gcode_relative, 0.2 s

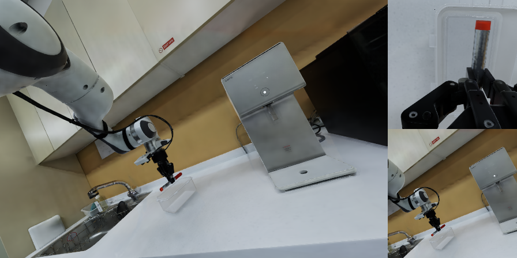R 641 172 114, 1 0 -100, 39 92 0, 16. Camera 137 -256 274, 93 36 3, 34 -83 -45

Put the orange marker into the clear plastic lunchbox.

G91 G1 X0.0 Y0.0 Z0.0 A0.0 B0.0 C0.1 S0.5
